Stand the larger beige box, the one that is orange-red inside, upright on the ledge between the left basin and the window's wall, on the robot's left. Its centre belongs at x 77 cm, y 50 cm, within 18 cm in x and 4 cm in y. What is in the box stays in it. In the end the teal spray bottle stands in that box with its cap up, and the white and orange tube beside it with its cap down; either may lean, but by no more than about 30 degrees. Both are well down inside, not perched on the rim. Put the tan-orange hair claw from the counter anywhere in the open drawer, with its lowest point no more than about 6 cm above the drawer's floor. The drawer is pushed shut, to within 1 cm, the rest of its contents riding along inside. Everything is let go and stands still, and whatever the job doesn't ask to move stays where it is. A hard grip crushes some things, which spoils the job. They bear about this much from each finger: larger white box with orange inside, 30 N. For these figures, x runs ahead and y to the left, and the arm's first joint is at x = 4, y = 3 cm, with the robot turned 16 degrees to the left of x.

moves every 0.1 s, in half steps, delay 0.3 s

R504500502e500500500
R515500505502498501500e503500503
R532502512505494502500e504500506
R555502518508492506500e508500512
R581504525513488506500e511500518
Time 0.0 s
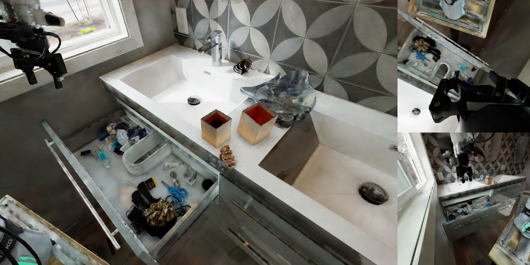C545 R375575384485596476403490522088e370474286

R602504531515486507500e516500523
R621504533516482507500e520502529
R639504532519478506500e525502533
R658504529520476505500e530502535
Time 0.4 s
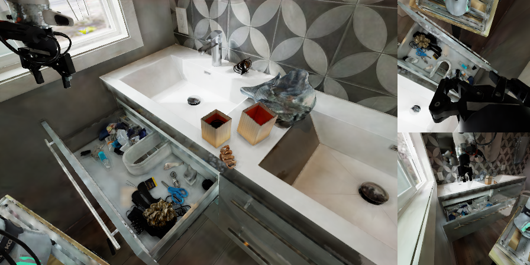C545 R382575386483596479402487518088e370474287

R675504522522474501500e535504535
R688506512522472499500e539504535
R698506499524470495500e542506534
R706508485523468493500e542506532
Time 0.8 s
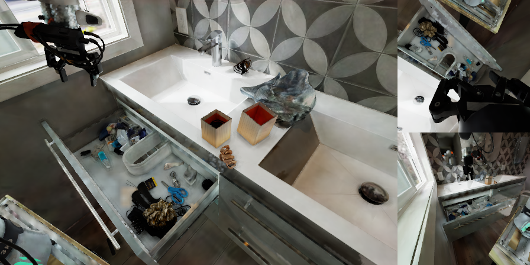C545 R401577389481597487402482507088e373474290

R713508471522468490500e546508529
R716508455519468487500e549508527
R716508439517468486500e553510524
R712508424515466482500e552510521
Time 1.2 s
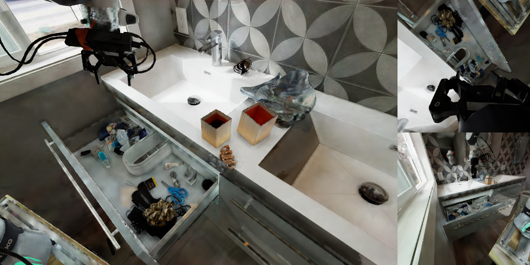C545 R430578387483598497402483492088e379475293

R707508411513466482500e552512517
R696508400509468480500e551512514
R685508390505468478500e551512510
R671506384503470479500e548512506
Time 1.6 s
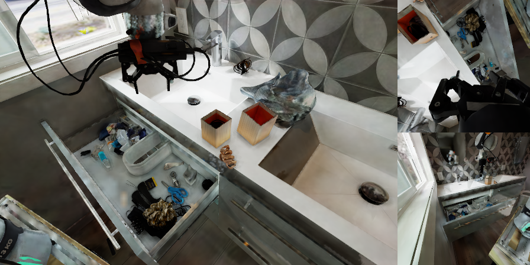C545 R461580375489599505403490476088e385476295

R655506384500472480500e547512503
R639504385499474482500e544512500
R622502395497476481500e540512498
R603502408497478483500e536510499
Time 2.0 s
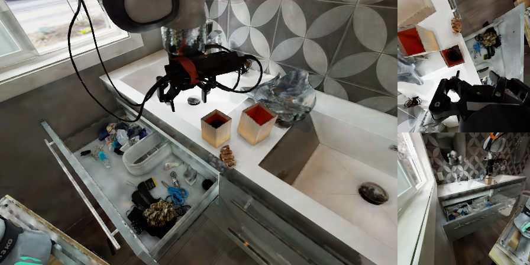C545 R488582357497600509407500462088e391477295

R585500424497480488500e529510498
R567498443496484489500e524508500
R551496464497488492500e519506502
R536496483497492492500e514504504
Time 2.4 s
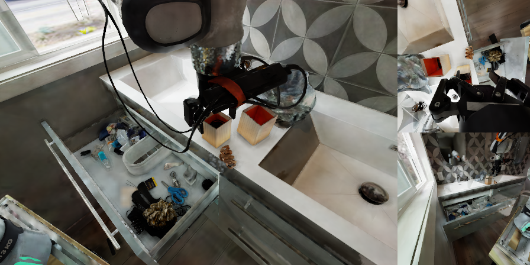C545 R504583339503600509412507453088e396478294

R525496494498494495500
R520494496498494495500
R519494497497496497500
R519494497
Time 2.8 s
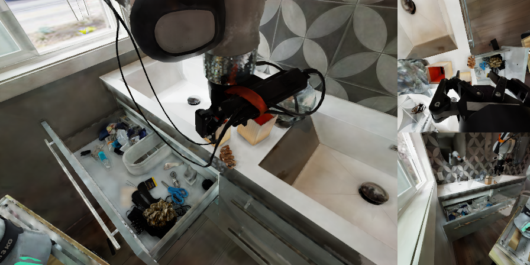C545 R509584334505600508414509450088e398479294

R519494497
R517496497
R512498499
R504500500
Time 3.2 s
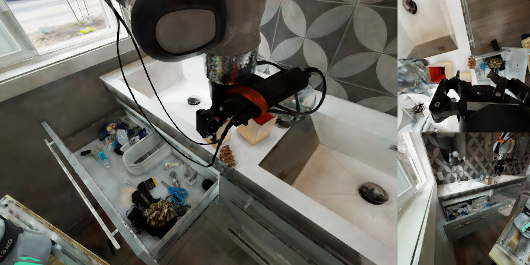C545 R510583334506599508415509449088e398479294

R502500501
hold
hold
hold
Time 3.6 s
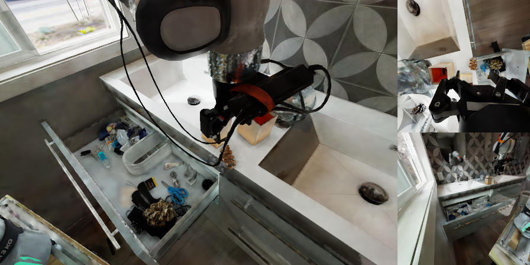C545 R512583333507599507415510448088e399479294

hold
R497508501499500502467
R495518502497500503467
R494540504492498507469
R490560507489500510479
